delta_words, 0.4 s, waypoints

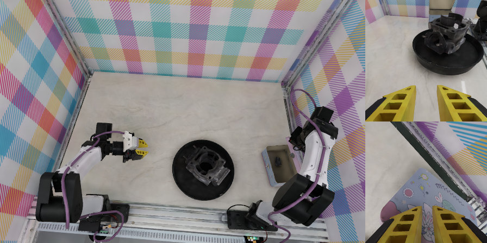R 491 828 348, 26 95 19, 70 -6 -71, 11. L -145 868 341, 93 35 11, 12 -1 -99, 24. Camera 1000, 1 88 48, 100 -1 0

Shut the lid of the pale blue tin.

R left 40 down 14 away 7 tipaway 4 cw 1 L right 0 tipaway 0 open 1
